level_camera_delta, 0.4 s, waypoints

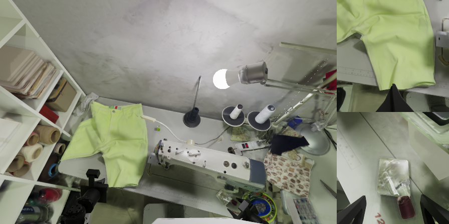R 322 938 8, -46 69 56, 75 -4 66, 66. L -288 795 100, 6 76 65, 100 -1 -8, 0. Base. Head 0 60. Camera 990, 0 87 50, 100 0 0

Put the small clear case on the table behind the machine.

R484528520501500500501 L500500500500500500500
